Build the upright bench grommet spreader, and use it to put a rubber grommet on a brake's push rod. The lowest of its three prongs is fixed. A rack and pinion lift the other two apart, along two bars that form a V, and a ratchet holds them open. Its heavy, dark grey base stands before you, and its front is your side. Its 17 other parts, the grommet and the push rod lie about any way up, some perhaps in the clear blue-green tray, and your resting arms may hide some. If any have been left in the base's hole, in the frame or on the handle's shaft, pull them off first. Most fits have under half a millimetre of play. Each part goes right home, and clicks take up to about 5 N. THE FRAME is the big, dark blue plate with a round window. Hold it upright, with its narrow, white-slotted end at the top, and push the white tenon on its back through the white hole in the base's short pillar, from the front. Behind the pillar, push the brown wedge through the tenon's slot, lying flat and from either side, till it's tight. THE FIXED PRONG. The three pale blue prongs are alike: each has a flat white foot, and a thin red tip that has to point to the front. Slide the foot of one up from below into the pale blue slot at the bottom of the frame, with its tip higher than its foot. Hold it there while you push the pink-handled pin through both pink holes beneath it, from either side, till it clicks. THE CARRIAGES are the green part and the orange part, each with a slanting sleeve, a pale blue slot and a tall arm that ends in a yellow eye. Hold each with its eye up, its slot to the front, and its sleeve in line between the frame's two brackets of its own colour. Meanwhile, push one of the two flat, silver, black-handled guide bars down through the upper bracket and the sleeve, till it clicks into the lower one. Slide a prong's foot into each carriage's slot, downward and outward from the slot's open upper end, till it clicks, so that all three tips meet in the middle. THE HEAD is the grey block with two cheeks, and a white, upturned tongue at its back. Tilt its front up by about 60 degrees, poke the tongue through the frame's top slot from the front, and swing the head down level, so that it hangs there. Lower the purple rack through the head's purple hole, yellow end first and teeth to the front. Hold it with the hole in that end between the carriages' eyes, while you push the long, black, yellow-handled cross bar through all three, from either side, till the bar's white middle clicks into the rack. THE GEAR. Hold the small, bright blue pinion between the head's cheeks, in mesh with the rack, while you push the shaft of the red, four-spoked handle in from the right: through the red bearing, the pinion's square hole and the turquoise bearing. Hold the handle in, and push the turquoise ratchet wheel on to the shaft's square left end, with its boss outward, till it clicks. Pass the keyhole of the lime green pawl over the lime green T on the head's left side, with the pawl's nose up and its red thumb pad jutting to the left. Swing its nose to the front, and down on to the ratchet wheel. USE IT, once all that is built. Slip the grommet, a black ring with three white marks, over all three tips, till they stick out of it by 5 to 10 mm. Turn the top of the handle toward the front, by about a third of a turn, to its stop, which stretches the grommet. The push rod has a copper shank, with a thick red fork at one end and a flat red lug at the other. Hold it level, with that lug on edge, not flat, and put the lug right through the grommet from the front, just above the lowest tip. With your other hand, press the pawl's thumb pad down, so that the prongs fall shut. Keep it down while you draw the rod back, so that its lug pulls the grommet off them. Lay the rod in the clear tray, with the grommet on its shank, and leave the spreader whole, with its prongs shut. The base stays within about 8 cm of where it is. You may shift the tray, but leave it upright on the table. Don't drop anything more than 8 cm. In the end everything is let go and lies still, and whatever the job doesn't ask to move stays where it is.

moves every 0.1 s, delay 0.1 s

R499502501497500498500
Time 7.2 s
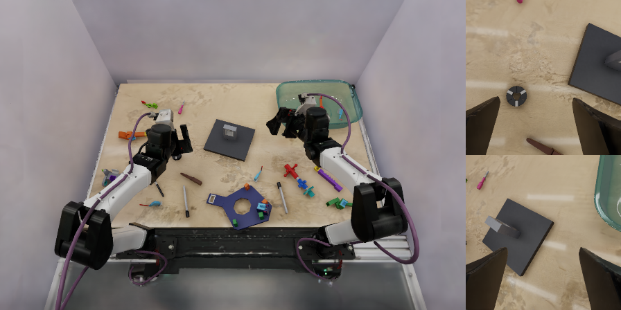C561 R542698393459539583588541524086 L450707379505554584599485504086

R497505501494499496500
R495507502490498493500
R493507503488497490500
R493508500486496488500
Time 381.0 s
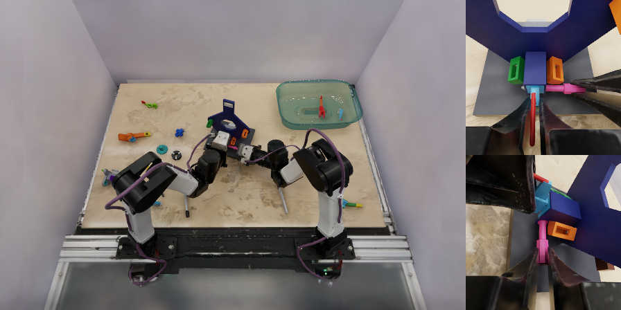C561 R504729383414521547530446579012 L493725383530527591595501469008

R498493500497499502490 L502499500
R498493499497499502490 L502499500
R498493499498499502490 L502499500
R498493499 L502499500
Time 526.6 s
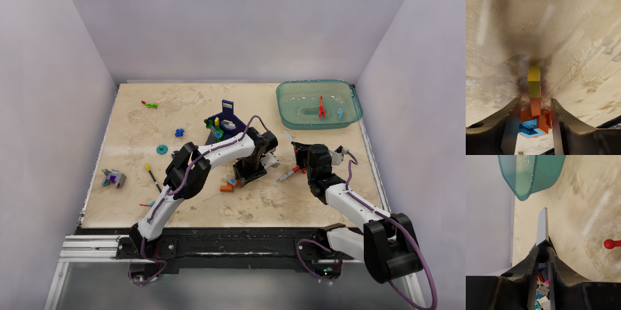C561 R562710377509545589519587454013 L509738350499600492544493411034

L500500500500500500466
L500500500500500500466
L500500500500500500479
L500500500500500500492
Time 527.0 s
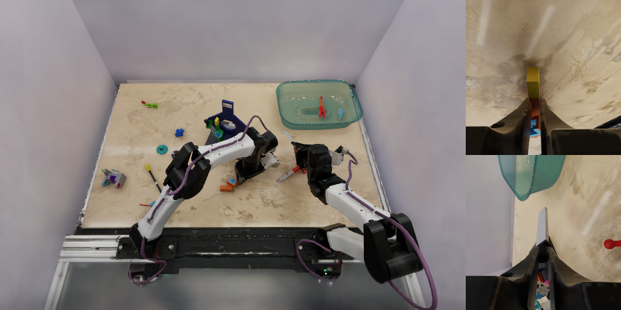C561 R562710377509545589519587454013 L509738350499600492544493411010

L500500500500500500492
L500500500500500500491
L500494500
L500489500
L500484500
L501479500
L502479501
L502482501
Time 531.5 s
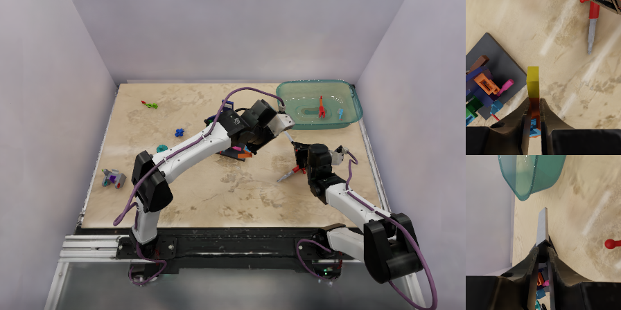C561 R561709378509545589520587454013 L525692366545580540549516414010

R479480508496488493490 L510464507516495483491
R472480506493484489490 L506457506518493481491
R465475506491479486490 L490456500519490480491
R462471504491476485490 L480451496520487478491
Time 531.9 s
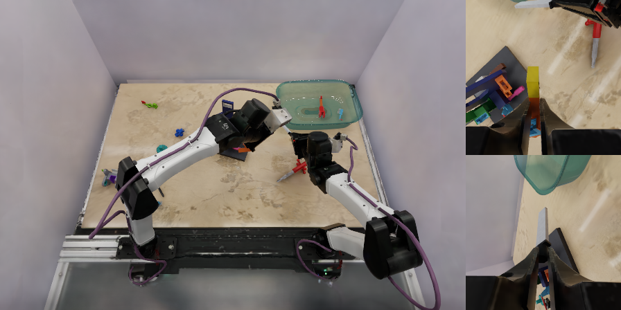C561 R556699383503545589527586456013 L523683366552568552554521419010

R468480498490478485490 L473463494517485480491
R474490493490479485490 L471477495514485483491
R477496490490481485490 L472492496511485487491
R484503489491485488490 L485503500507488491491
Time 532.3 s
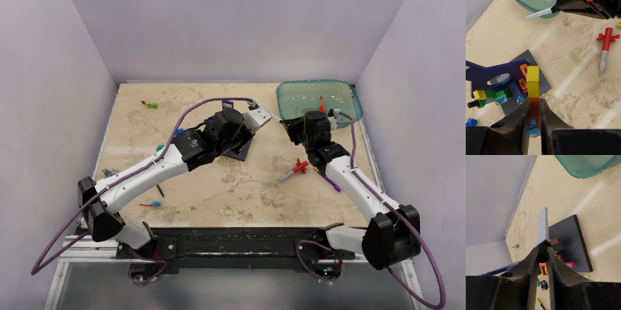C561 R548687386492548587543581460013 L510671362553551567566525429010

R483500490492485489490 L485513500506488493491
R483497490493485489490 L484517500506488492491
R481491491494483489490 L476525498505486492491
R484493491496486491490 L484516500505489492491
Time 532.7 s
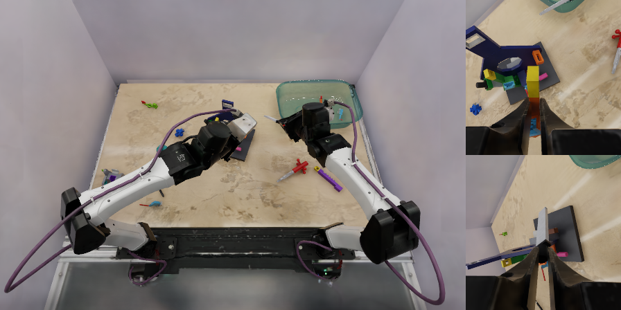C561 R544684386486554583555574461013 L500675359547547575573526437010

R483492489495484490490 L489517505507488490491
R482491488494481488490 L493524510508486488491
R483492490495483489490 L496526509506488490491
R483490488496480488490 L503524513507489489491
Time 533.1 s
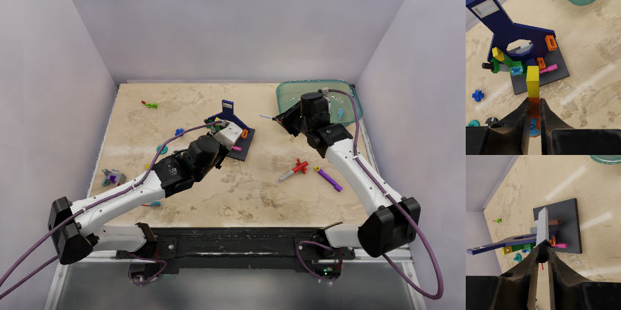C561 R540678385480557580564569467013 L493682358540542581580526447010

R483493484495478487490 L511514518510490485491
R482492484494475485490 L517514522511491483491
R481491484495473485490 L519518523510492483491
R484495482495472485490 L522516525510493483491
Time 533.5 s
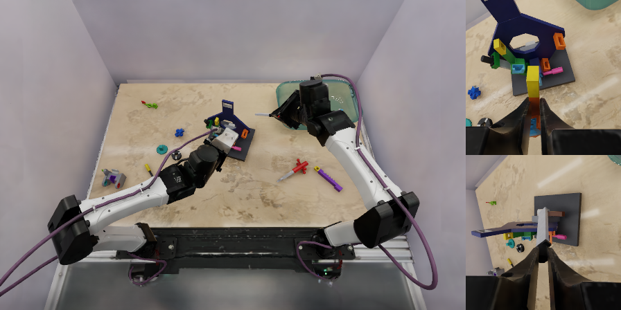C561 R536672385472560575575562478013 L492688361537534586586523454010

R485498481495472485490 L520513525510493483491
R487501481495471485490 L519508524511493483491
R488502482496471486490 L517506523510494483491
R490505484496470486490 L514506520509495484491
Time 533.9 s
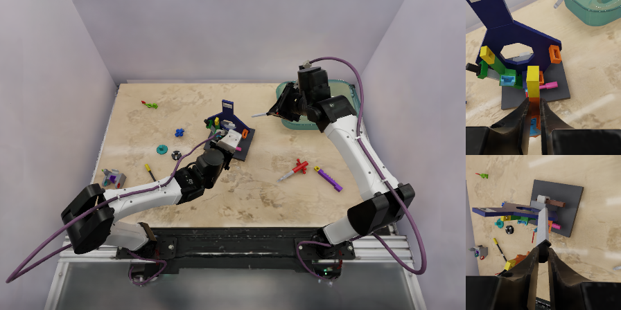C561 R532668383464565567585552495013 L498693367536525590590518459010

R491507486497470487490 L511506518508496485491
R493509489498470488490 L509507516508496487491
R495511490498470489490 L508508515507496487491
R496511491499470490490 L507509514506497488491
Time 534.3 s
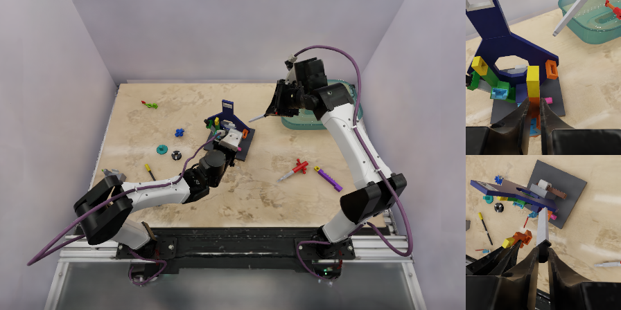C561 R529668382456570556589542517013 L502694371536515592592512462010

R498511494500471491490 L505510513506497489491
R496516495501473493490 L504509513506497490491
R494521495500476494490 L504510512505498490491
R494519494500482496490 L502511511505498491491
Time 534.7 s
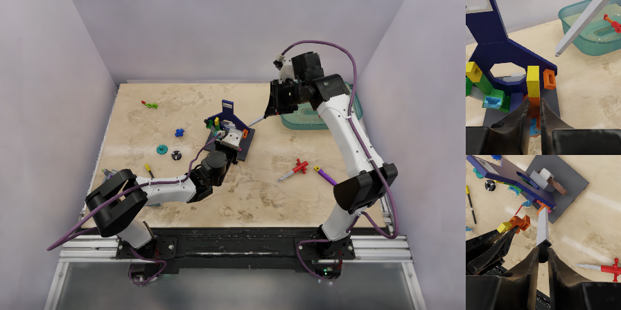C561 R529670383450573545586535538013 L504695374535509593593507464010

R495515494499488498490 L501511511505498491491
R495512493499492499490 L501512510504499492491
R495512493498494500490 L501512510503499493491
R494513493498495500490 L501511509503500494491
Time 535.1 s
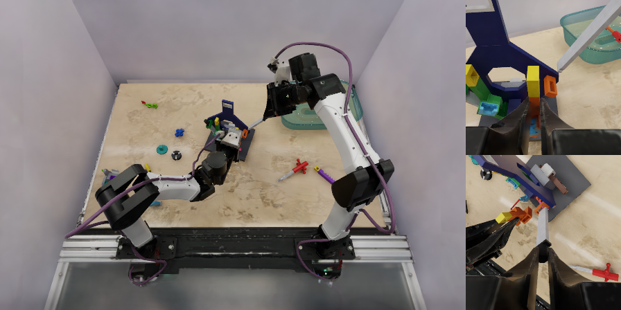C561 R528673383448575541583532546013 L504697378534504594594504466010

R494511495499496501490 L501511509503500494491
R493509496499496501490 L502511509502501495491
R493508496500496502490 L503511510502501495491
R493505496500496502490 L503509511502501496491
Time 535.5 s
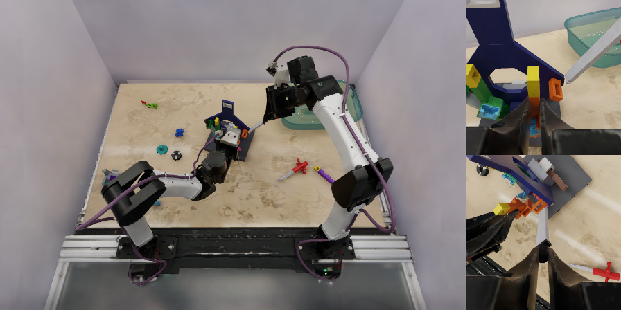C561 R528676383448576540583532546013 L503698380532502595595503468010

R493504496500496502490 L505508512502502495491
R494501495500496502490 L506506512502502495491
R494501495500496502490 L507503513503502495491
R494501495500496502490 L507501513503502495491
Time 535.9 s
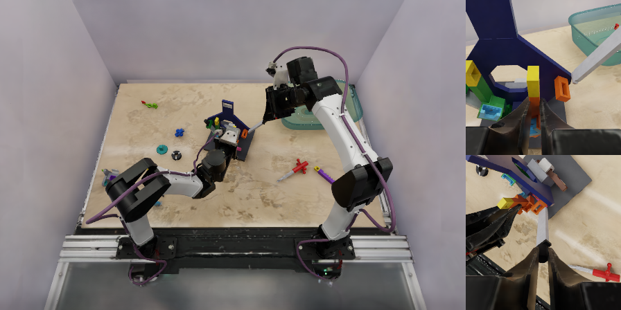C561 R528677383448576540583532546013 L502701383531503595595503469010

R494501495500496502490 L508502512503502495491
R495501495500497501490 L507502510503502495491
R496501496 L507503510502503495491
R497499497 L507504510502503495491
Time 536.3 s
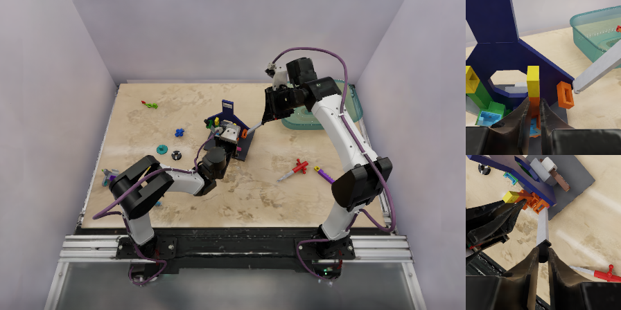C561 R527678383447576538581533547013 L503702385531503595595503469010

R498498497 L507503510502502495491
R499497498 L507503508502502495491
R500497499 L507502505502502495491
R501496499 L507501504503502495491
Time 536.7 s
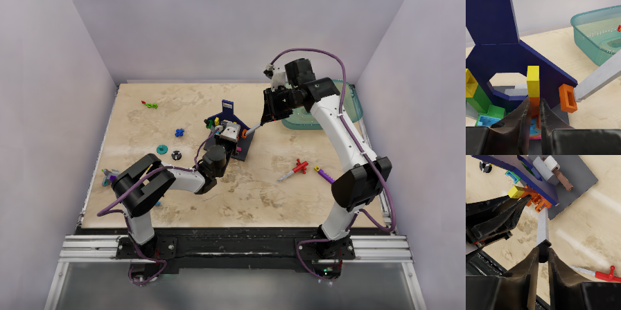C561 R526678382446576537581534549013 L503703387531503595595503468010

R501497499 L506501504503502495491
R501497499 L506501504503502495491
R501497499 L505500503502502495491
R501498500 L503497502502501496491
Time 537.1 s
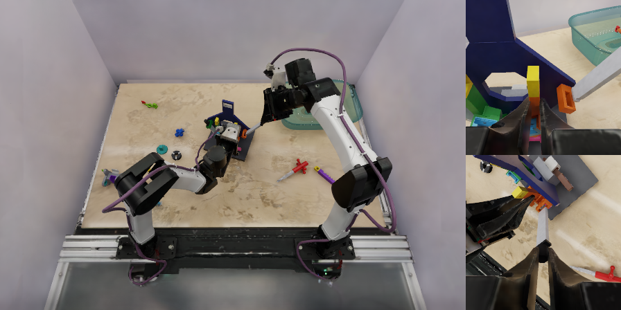C561 R526678382446575538581534549013 L504704388533502595594502467010

L501496501501500497491
L501497500
L501498500
hold
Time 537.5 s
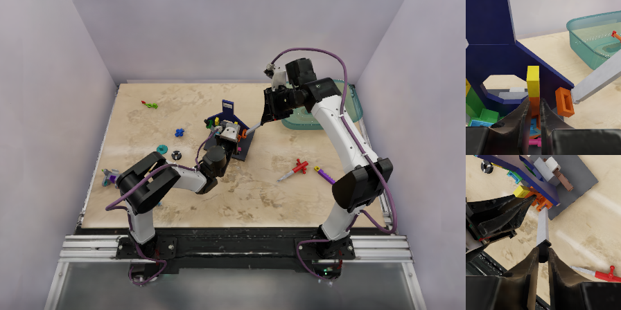C561 R526677382446575538581533549013 L504703388533499594594499467010

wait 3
R500502501
R500503501
R499504501
R499505501
R498506501
R498507501
R498506501
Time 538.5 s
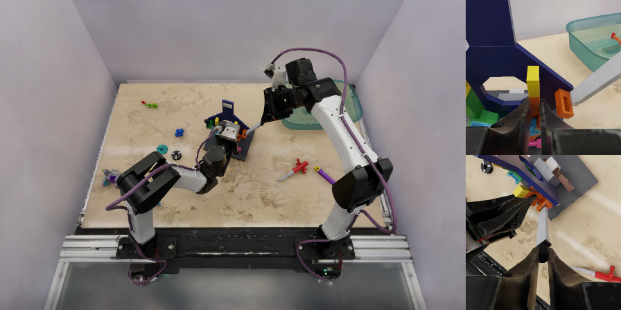C561 R526677382446575538580533549013 L504703388533499594594499467010

R498505501
R499504502
R499504502
R499504502
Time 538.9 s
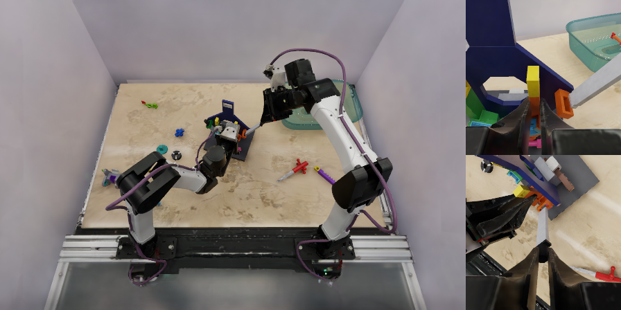C561 R526678382446575538580534549013 L505703388533499594594499467010

R500504501
R500503501
hold
hold
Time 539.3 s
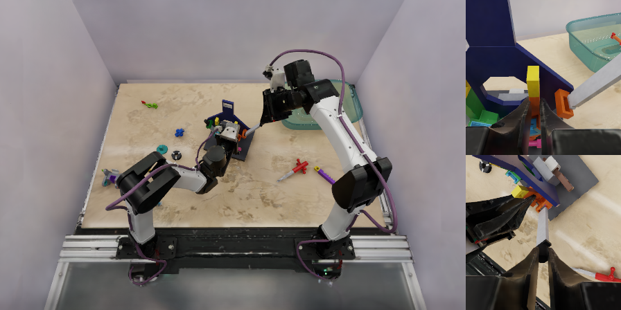C561 R526679382446575538581533549013 L505703388533499594594499467010

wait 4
R499501500
R499502500
R498503500
R498504500
R498503500
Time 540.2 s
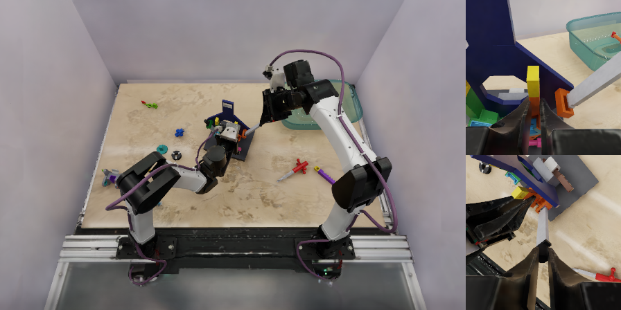C561 R525679382446575538581533549013 L504703388533499594594499467010

hold
hold
hold
hold
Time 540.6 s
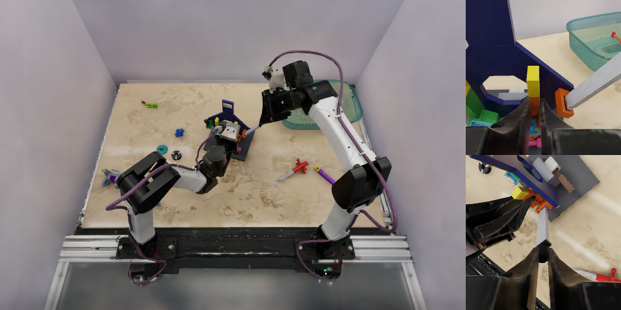C561 R525680382446575538581533549013 L504703388533499594594499467010

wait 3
R500501500
R500501501
R499502501
R499502501
R498503501
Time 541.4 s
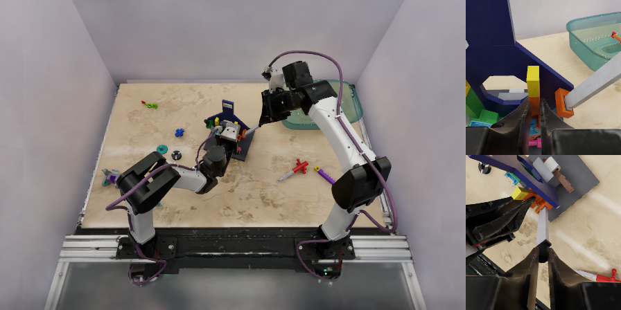C561 R525680382446575538581533549013 L504703388533499594594499467010

R498503501
R498503501
R499504501
R499503501
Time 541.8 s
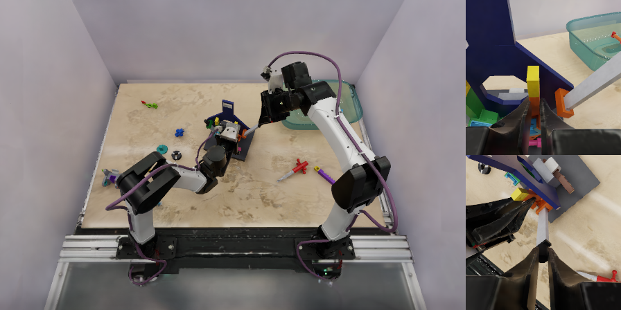C561 R524681382446575538581533549013 L504703388533499594594499467010

R499502501
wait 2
R499503501
R498504501
R497506501
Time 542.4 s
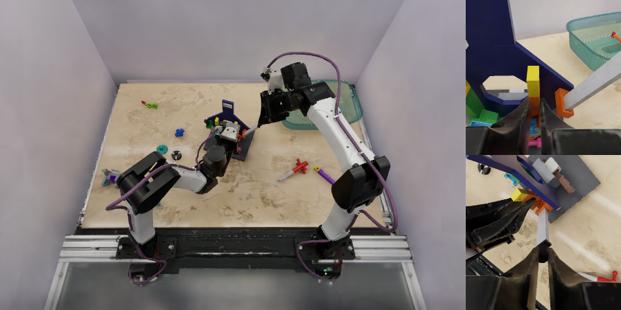C561 R524682383446575538581533549013 L504703388533499594594499467010

R497507501
R497507502
R497507502
R497507502
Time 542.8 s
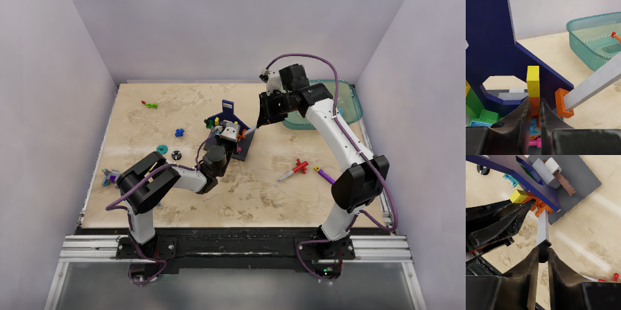C561 R523683383446575538581533549013 L504703388533499594594499467010

R496508502
R496508502
R496508502
R496509502
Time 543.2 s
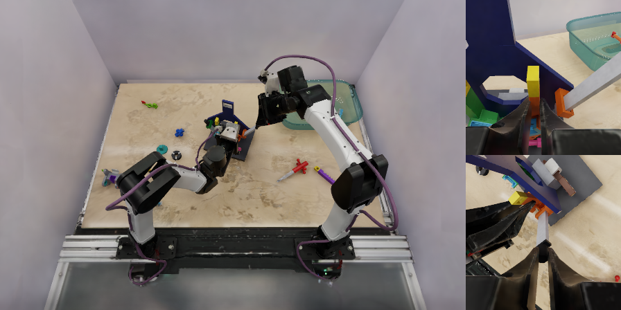C561 R522685383446575538581533549013 L504703388533499594594499467010

R496509502
R496509502
R496509502
R495510502
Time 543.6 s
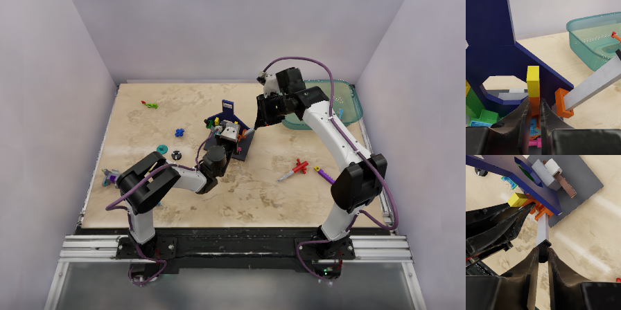C561 R522686383446575539581533549013 L504703388533499594594499467010

R495510503
R496509503
R496509503
R496509503
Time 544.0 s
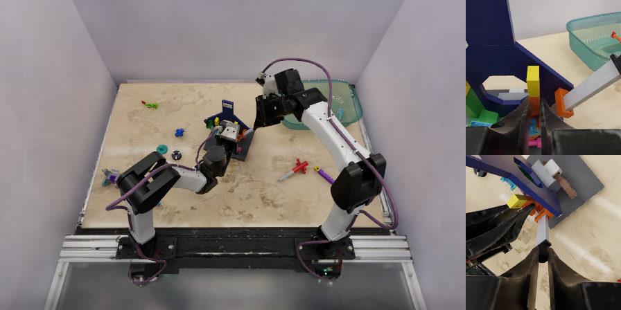C561 R521687383446575539581533549013 L504703388533499594594499467010

R496510503
R495510503
R495510503
R496510503
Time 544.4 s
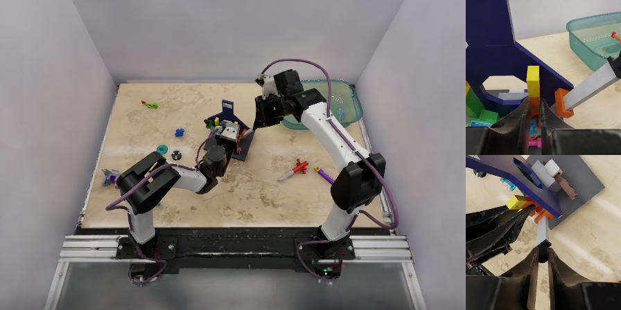C561 R521688384446575539581532549013 L504703388533499594594499467010

R496509503
R496508503
R497508503
R497508503
R497507502
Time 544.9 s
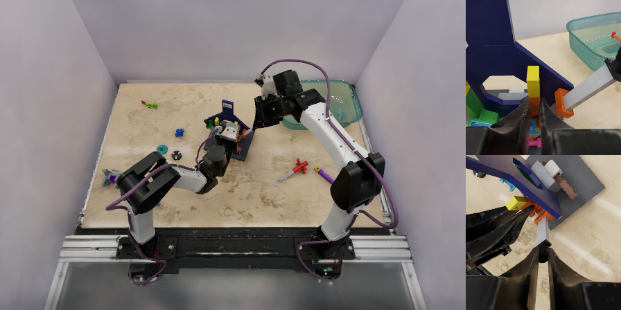C561 R520689384446575539581532549013 L504703388533499594594499467010

R498505501
R500502500 L500498500
R500501500 L501497500
L501497500
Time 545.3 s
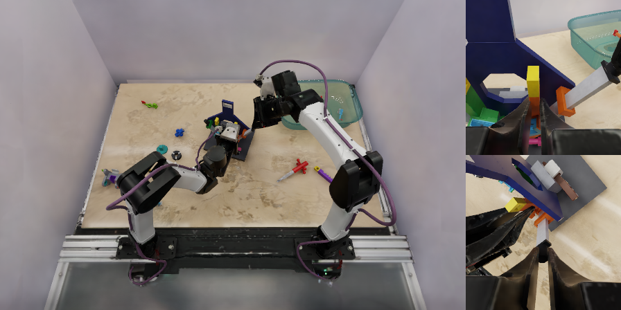C561 R519690384446575538581533549013 L504704388532500595595500468010

L501497499
L501497499
L501497500
R499503500 L501496500
R499504501 L500497500
R498506501 L500497500
R497507501 L500497500
R497507501 L501497500
R497507501 L501497499
R497507501 L501497500
R497506501 L500497500
R498506501 L500497500
R498505501 L500497500
R498505501 L500497500
R498506501 L500497500
R498505501 L500497500
R498505501 L500497500
R498505501 L500497500
R498505501 L500497500
R498505501 L501497500
R498505501 L500497500
R499504501499500501490 L500498500
R500503501499501501490 L500498500
R501504501499503502490 L500497500
R501504500499504502490 L500498500
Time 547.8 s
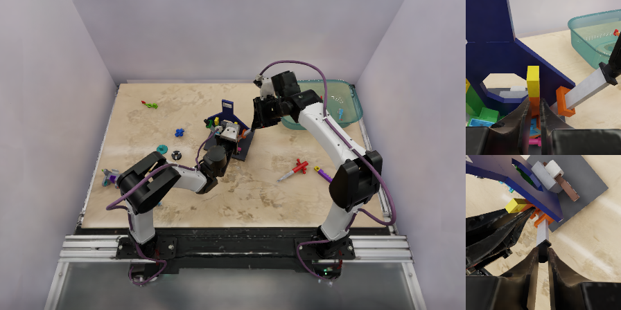C561 R519690384446575538581534548013 L504704388532501595595500468010

R500504500499504501490 L500498500
R498503500499503499490 L500498500
R497503501498502498490 L500498500
R496503501498501497490 L500498500
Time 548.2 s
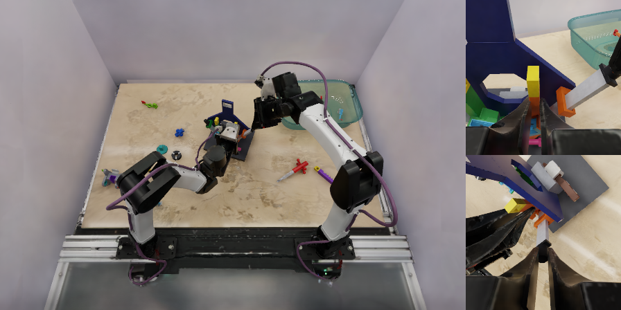C561 R519691384445574539581535547013 L504704389533500594594500467010

R496504502498500498490 L500498500
R497504503498499498490 L500498500
R498505503499498499490 L500498500
R499506503500497500490 L500498500
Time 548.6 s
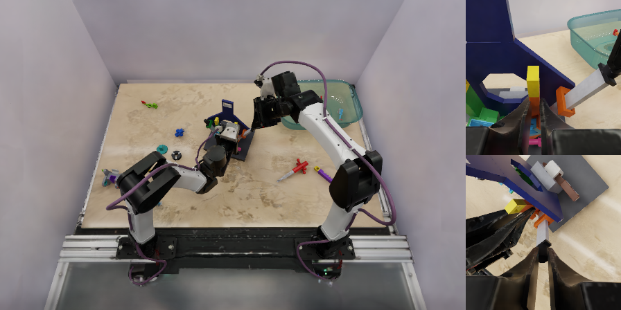C561 R519691384446575538581535547013 L504704388533501594594500467010

R500506502501497500490 L500498500
R500507502502496500490 L500498500
R501503499503497500490
R502500498504497499490
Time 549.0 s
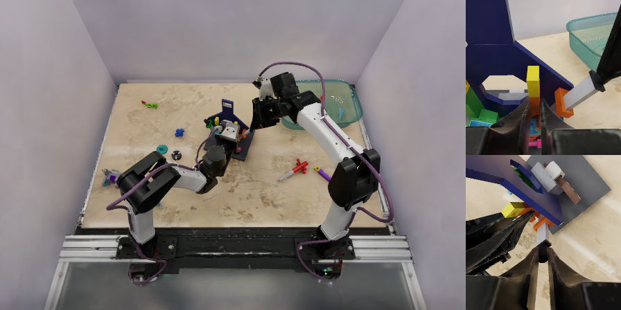C561 R518693385445574538580535548013 L504703388533500594594499467010

R501498497504497497490
R500496497504497496490
R500496497503497496490
R500495498502497495490
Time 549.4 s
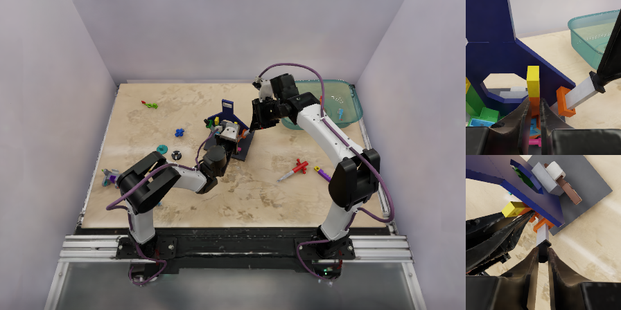C561 R518693385444574538580536549013 L504704389533500595595500467010

R500495499501497496490 L501498500
R501496499501498497490 L501498500
R503496499500499498490
R504496499501501499490
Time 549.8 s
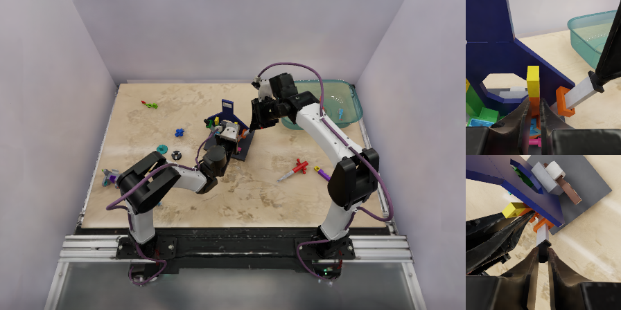C561 R518693385445575537580535549013 L504704388533500594594500467010

R504496499
R504496499
R504497499
R504496499
R504497499
R504497499
R503497499
R503497499
R503497498
R503497498
R502497499
R502497499
R502497499
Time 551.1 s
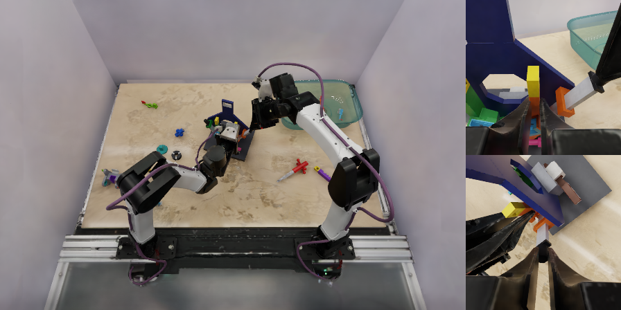C561 R518693385445574538580535549013 L504703388533500594594500467010

R502497499
R502498499
R502498499
hold
hold
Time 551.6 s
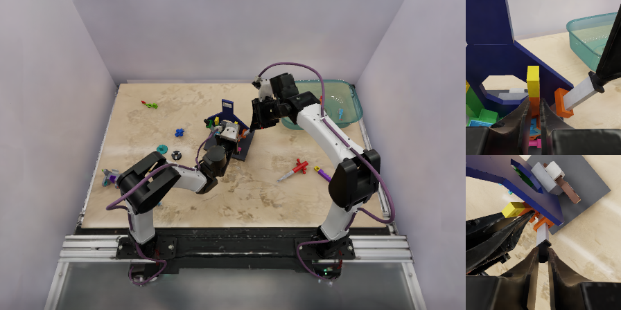C561 R518693385445574538580534549013 L504703388533499594594499467010

hold
R500501500
R499503500
R498505500
R496506501
R495508501
R494510501
R493511501
R492513501
R491515502
R491516503
R490517503
R490518503
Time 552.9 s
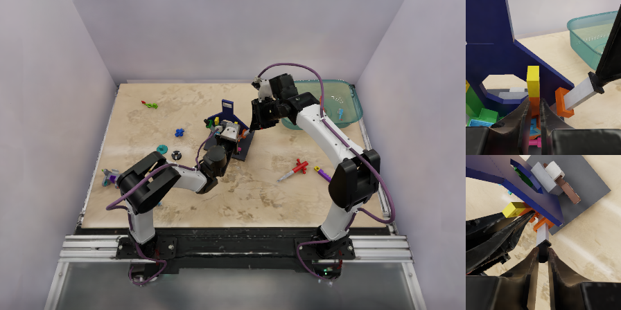C561 R518693385445574539580534549013 L504703388533500594594500467010

R489519504
R488521504
R488521504
R488521504
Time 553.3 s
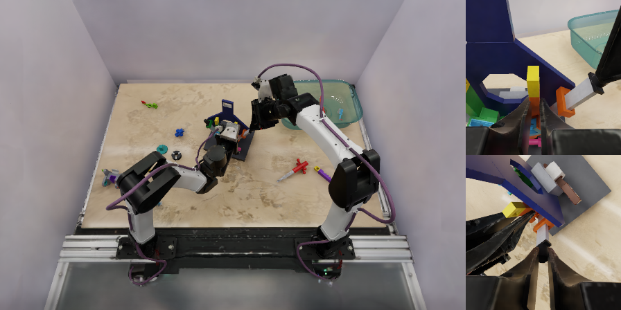C561 R518693385445574539580534549013 L504704389533501595595500467010

R488521504
R488521504
R488522504
R488522504
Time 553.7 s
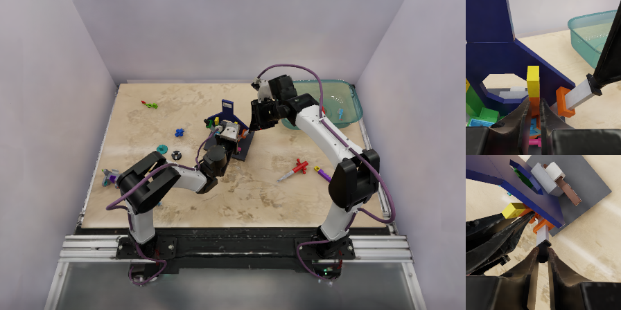C561 R517694385445574539581534549012 L504704389533501595595500467010

R488521504
R488521504
R488520504
R489520504
